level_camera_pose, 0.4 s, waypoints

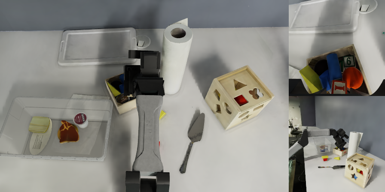R -49 710 442, -35 70 62, 94 29 20, 47. Camera 780, -1 86 51, 100 1 0
R488677360465570562594529520047

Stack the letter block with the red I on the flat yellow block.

R487679361464571561593530521048
